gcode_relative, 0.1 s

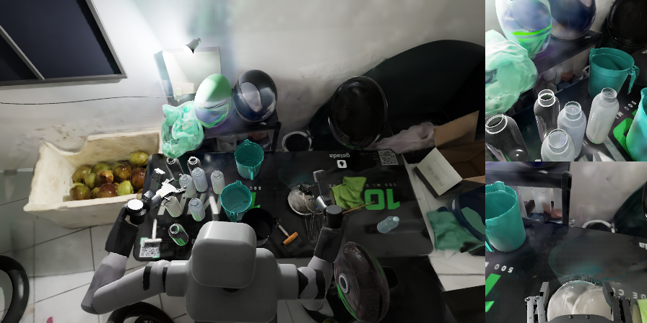R 468 -325 243, 79 20 -58, 26 -96 1, 70. L 443 295 232, 72 -42 -55, -49 -87 2, 69. Camera -93 -30 1448, 48 2 -87, 4 -100 0

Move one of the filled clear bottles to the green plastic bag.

T2 G91 G1 X2.7 Y1.6 Z0.2 A0.4 B0.2 C0.2 S70.4
